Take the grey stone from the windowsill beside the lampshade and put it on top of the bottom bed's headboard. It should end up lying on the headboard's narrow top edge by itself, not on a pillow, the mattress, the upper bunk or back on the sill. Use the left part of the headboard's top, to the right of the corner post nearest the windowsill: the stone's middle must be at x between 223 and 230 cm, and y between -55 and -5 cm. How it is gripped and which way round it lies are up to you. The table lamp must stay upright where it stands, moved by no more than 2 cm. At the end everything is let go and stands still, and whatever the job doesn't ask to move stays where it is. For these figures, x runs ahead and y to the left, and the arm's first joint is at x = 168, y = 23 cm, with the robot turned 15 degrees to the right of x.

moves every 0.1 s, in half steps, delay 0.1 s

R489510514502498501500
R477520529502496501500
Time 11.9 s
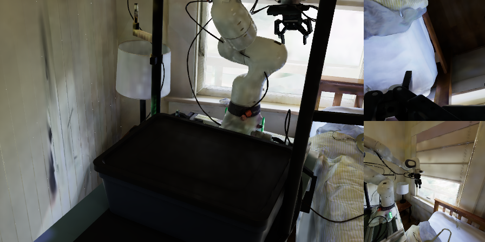C527 R617629667521598494420520556088e537548573

R460534550504492502500
R447546568507492503500
R452542563507494503500
R451544565507494503500
R450546567506494505500
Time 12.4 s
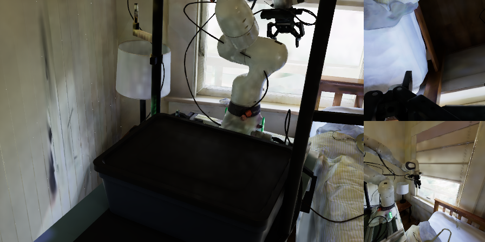C527 R611634675521598497417519552088e539546574

R451544565506494505500
R449548569506494505500
R447550572506494505500
R449548569506496505500
R448550570506494505500
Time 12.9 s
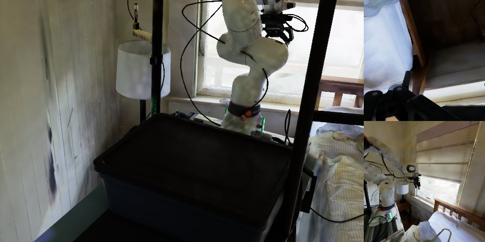C527 R603642685519598501414516548088e544542580

R447552572506494505500
R452550568506494505500
R448552570506494505500
R446554574506494505500
R450548571506496505500
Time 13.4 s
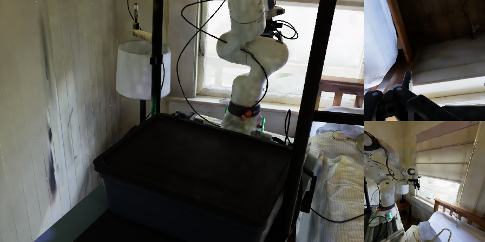C527 R595651696518598506411514543088e550538589

R448550575505494507500
R450552580507494508500
R454548576505494507500
R454552578505494507500
R452554581505494507500
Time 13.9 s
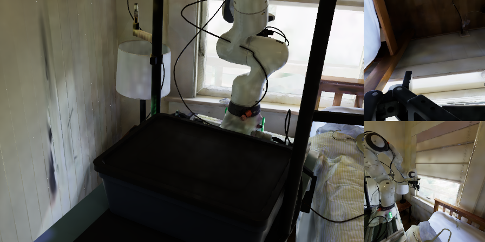C527 R587660707516598510408511539088e554534602

R456550577505494507500
R460554578505494504500
R461558581505494504500
R465556576505494503500
R468560580505494503500
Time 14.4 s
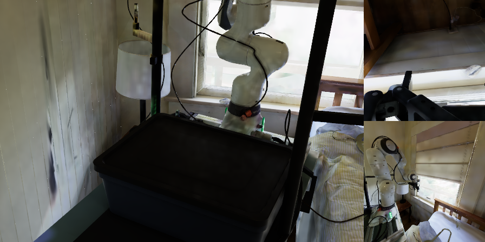C527 R578669718512598514406507534088e560534617

R470562581505494504500
R474558576505494504500
R472562580506494505500
R472566584506492505500
R473562578506494505500
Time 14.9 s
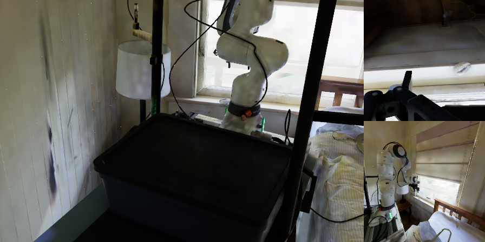C527 R572679729511598517404505529088e568537633

R477566580506494505500
R476570582506494505500
R476564577506494505500
R475570579506494505500
R476572582507494503500
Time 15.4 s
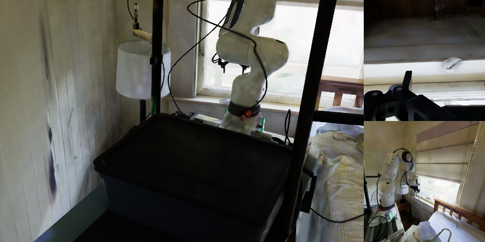C527 R568690739507598520403502525088e574544649

R480568577506494501500
R482572578506496501500
R484576579
R488570574
R490574575
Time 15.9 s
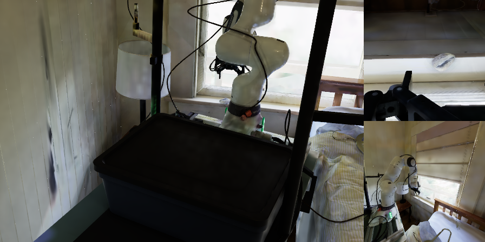C527 R564702750505597522402500522088e576554663

R494572573
R497566570
R498552559
R502544552
R502536546
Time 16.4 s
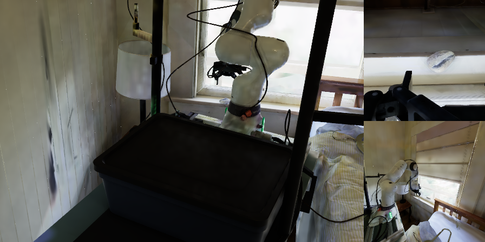C527 R563713758505597522402500522088e576565673

R503530539
R502526537
R502522532
R502516528
R503514526
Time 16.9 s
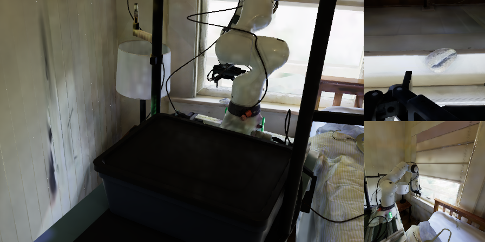C527 R563718762505597522402500522088e576570677

R503514526
R503516526
R504514524
R503510521
R502506519
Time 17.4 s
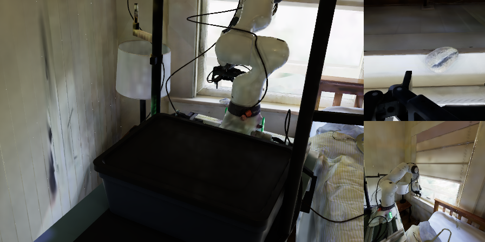C527 R563721764505597522402500522088e576573679

R503502517
R502500514
R501500512
R501500507
hold
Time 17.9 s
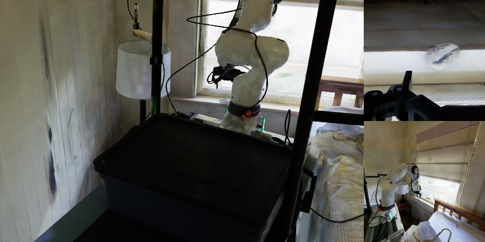C527 R563721766505597524402500521088e576574680

hold
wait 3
R499528502497494501500
R500554504497490501500
R500556504499490502500
R502564510500488500500
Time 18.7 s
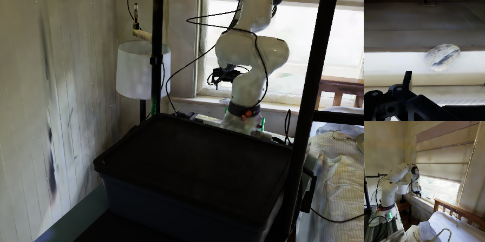C527 R563724766505597523402500520088e575576681

R503560512500486500500
R501554516500486500500
R500544518500488500500
R501536516501488498500
R502524514503490499500
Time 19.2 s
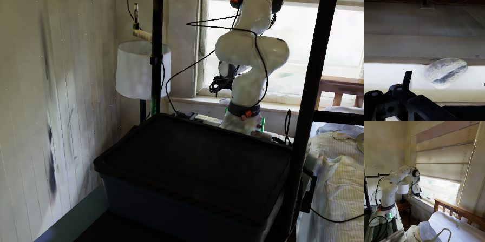C527 R563735767503597523401500515088e576585685

R503520512503492499500
R502518510
R502518510
R500518509
R500518509
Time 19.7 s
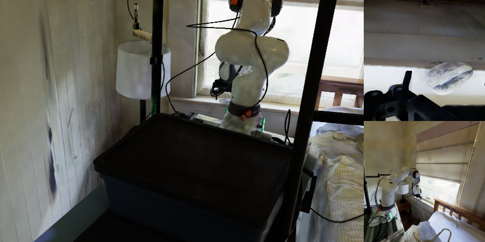C527 R564738768503597524401500513088e576589686

R500514509
R501508507
R502504505
R502500505
R501500503
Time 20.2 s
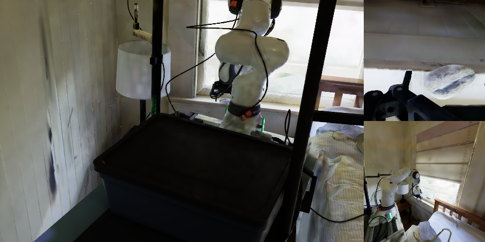C527 R564741769503597524401500513088e576591687

R501498503
hold
hold
hold
hold
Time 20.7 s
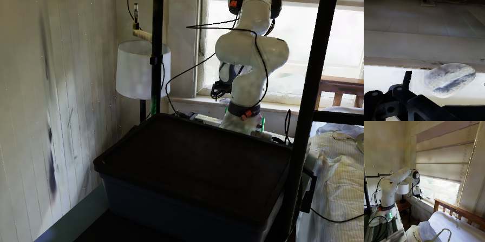C527 R564740769503597525401500511088e576591687

hold
R500500500499500502460
R500500500499500502460
R500500500499502502460
R500500500499502502460
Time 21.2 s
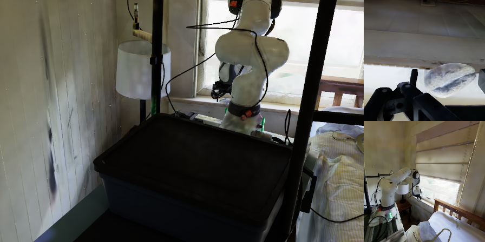C527 R564740769503597525401500510070e576591687

R500500500499502502460
R498502499497500501460
R498500499497500501460
R499500497498500499460
R501502498
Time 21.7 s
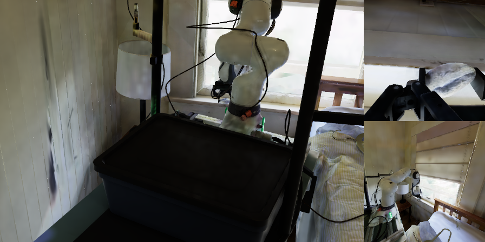C527 R564740770502597524401500511058e576591687

hold
hold
hold
R505478494
R509456491
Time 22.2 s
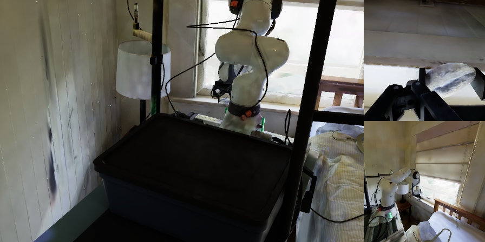C527 R564740770502597524401500511058e577590687

R526422484
R542390474
R567364459500502500490
R584352445
R566384445
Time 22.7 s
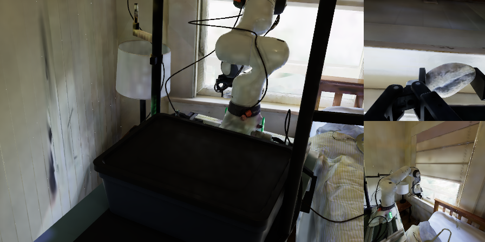C527 R569730770503597525401500511058e581583683

R570390438497504501490
R572394433
R585390430497504501490
R601382429498506499490
R611380427498506499490
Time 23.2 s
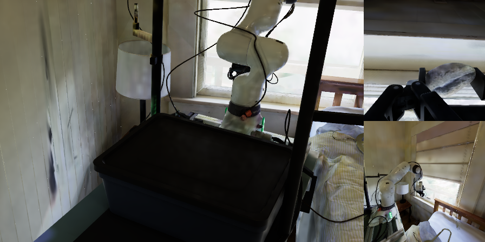C527 R585713764503597525401499514058e590569671

R611382427
R609386426499504497490
R609390426
R608394428499504497490
R610398429499504497490
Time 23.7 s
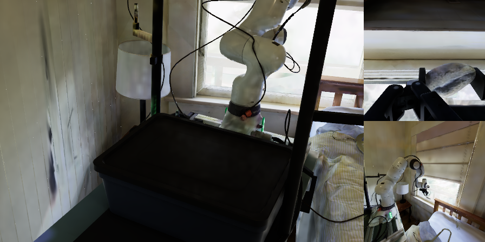C527 R608694756503597524402499518058e598557655

R606404433499506497490
R602410436499504497490
R585424443
R570434452500502496490
R540456464
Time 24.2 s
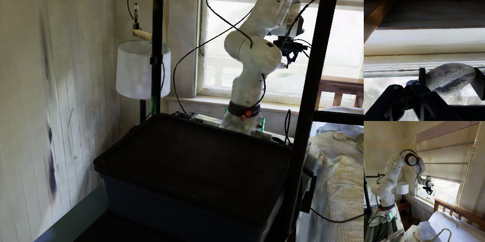C527 R628680748503597524402498521058e600549642

R516472472
R499484479
R494488484
R496488485
R501486485
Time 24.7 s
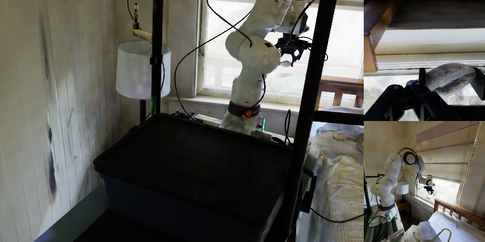C527 R632677745504597524402498521058e599548639

R503486486
R503488488
R503492493
R501498498
hold
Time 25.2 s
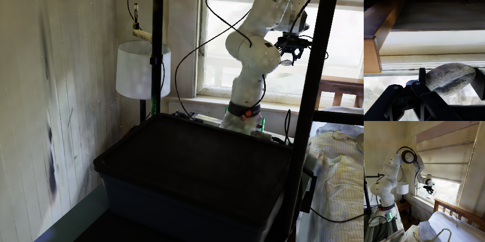C527 R632675743505597523402500521058e597546638

R500504504
R502504505
R501502507
R501502507
R501502507
R501502507
R501504507
R500504504
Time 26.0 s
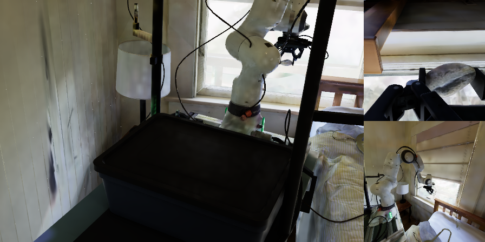C527 R632674743506597524402501521058e597546638

R500504504
R500504504
R501502503
hold
R503498504
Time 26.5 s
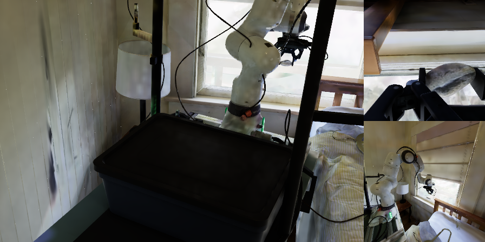C527 R631675743505597524402500521058e597546638

R530496497
R556496489
R582498482
R595500477
R586502479
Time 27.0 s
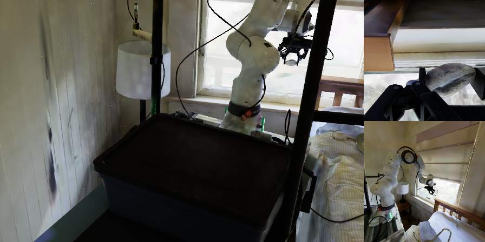C527 R639674742506597525402501521058e599547637

R581502479
R580502481494500504490
R572500484494500504490
R578500482494500504490
R580502481
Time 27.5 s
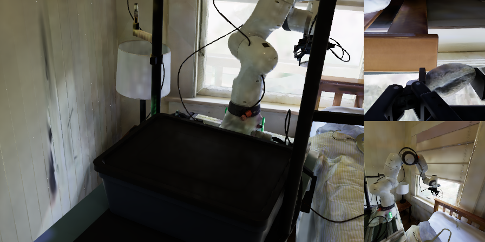C527 R656674738506596526402501522058e605549635

R575502483
R579504483
R582506482
R574506485
R576514486
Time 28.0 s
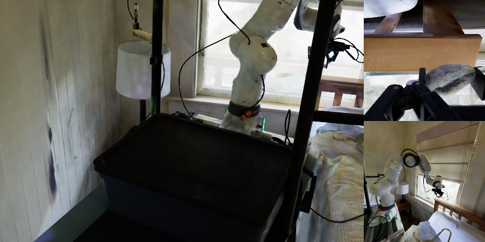C527 R672674735507597525402501522058e611553634

R571520487
R564524491
R549522495
R534526499
R522528500
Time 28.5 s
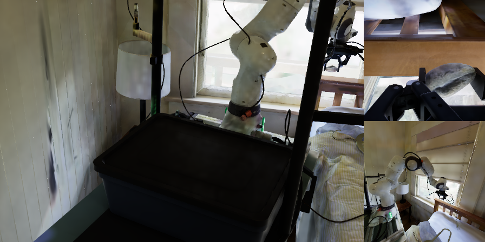C527 R685677732506597525402500522058e618559634

R513528500
R512526499
R510522498
R509516500
R506514501495498497490
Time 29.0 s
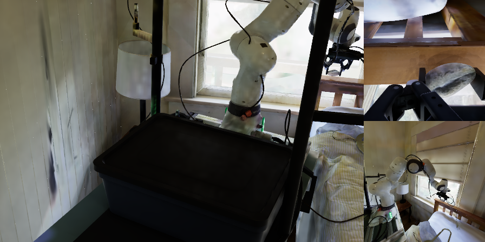C527 R687682732504597526403498522058e621562635

R504516502495498497490
R504518502495498497490
R503516504495498496490
R503510504495498496490
R505506504495498496490
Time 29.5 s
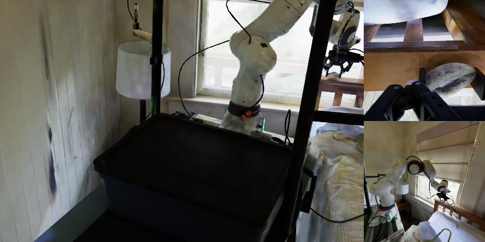C527 R688685732503597526403497522058e622564635

R504506502495498496490
R504506502495498496490
R504506502495498496490
R502504501495498496490
R500504500
R498504499
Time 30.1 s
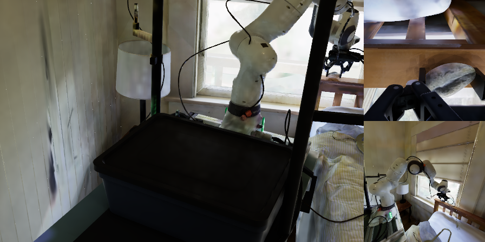C527 R688685733505597524402500520058e622564636

R497504496
R497504496
R497504496
R497504496
R497504496
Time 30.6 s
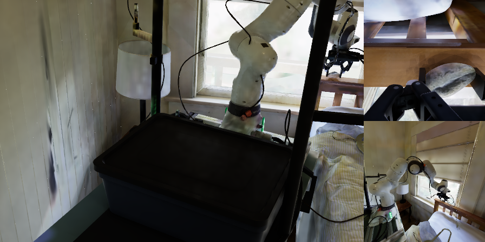C527 R688685733506597524402501521058e622564637

R497504496499500502530
R497504496499500502530
R497504496499500502530
R499500497499500502522
R500492500500500500514
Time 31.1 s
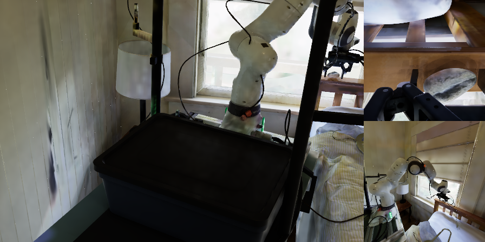C527 R688687732505597523402500522078e623565637

R501486503501500498505
R501486503
R501486503
R500488500
R498492499
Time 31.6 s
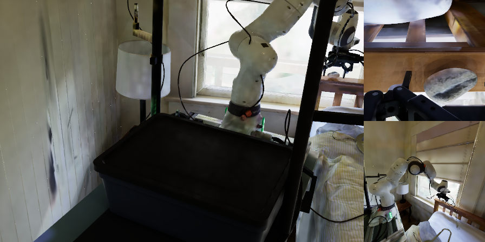C527 R688686732505597524402500522087e623565637

R496496498
R496498498
R495502496
R494478488
R492452480
R486414455
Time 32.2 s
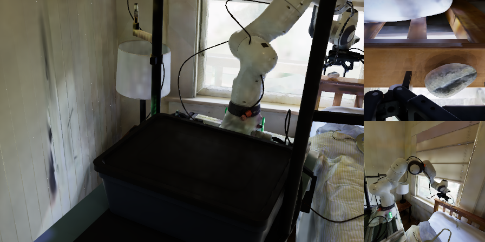C527 R689684733506597524402501521087e621563636

R480384430
R475390414
R472408406
R473448427
R476478453
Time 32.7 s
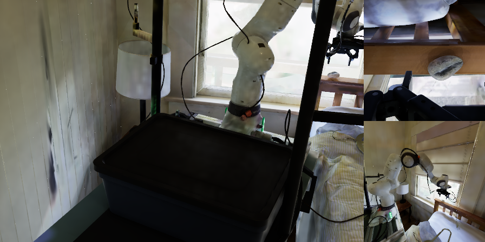C527 R688667723507597524403502523087e614553629

R480498477
R484504492502496505500
R490504497505496504500
R496500500505498504500
hold
